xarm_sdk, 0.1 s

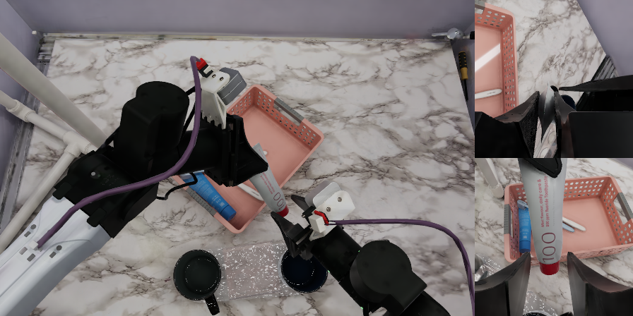R 261 -79 209, 74 62 -26, 65 -76 3, 41. L 325 -26 263, 36 -83 -43, -56 -56 61, 15. Camera 148 0 756, 34 1 -94, 2 -100 0
right.set_servo_cartesian([261.1, -78.9, 208.7, 174.1, -75.0, 46.0])
right.set_gripper_position(403)
left.set_servo_cartesian([324.7, -26.2, 263.2, 125.0, -41.8, -1.8])
left.set_gripper_position(152)

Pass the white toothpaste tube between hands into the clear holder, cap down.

right.set_servo_cartesian([241.2, -89.2, 192.7, 191.2, -63.1, 34.3])
right.set_gripper_position(406)
left.set_servo_cartesian([318.5, -26.1, 255.5, 130.1, -45.3, -6.0])
left.set_gripper_position(0)
